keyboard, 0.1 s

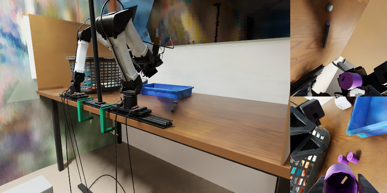R 3 54 1064, -16 28 95, 62 77 -12, 26. L -48 55 1179, 68 41 -61, 55 -84 5, 44. Camera 242, 0 20 98, 100 0 0

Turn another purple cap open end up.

R> a3 f10 s9 k4 e1 l2 x6 L> a2 f6 s4 i4 e1
